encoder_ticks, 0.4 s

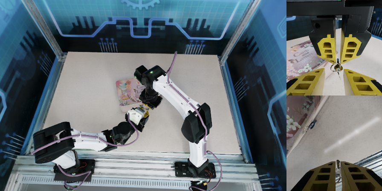R joints 39 113 109 -88 -4 74, 273 -66 167, -7 4 -100, -57 -82 1, 6. L joints -66 92 31 51 -32 -5, 247 -40 164, 82 -55 -15, -56 -83 0, 26. Camera -121 -44 965, 50 1 -87, 3 -100 0
2492,3329,3286,1050,1999,2891,6,1293,3092,2403,2632,1679,1991,26

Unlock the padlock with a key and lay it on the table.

2492,3329,3286,1050,1999,2891,0,1309,3121,2437,2620,1709,1990,27
